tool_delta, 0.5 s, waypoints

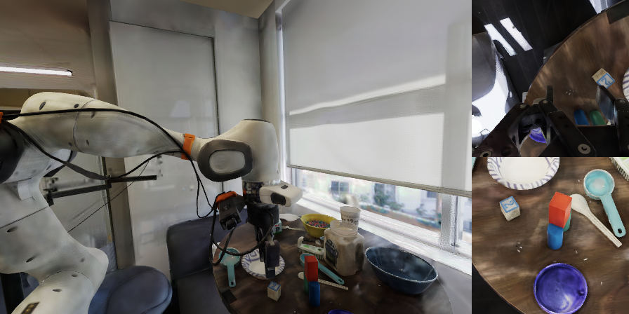R 60 305 433, 3 100 2, -11 -2 99, 54. Camera 471, 0 9 100, 100 5 0

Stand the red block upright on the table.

R353572522502503519499
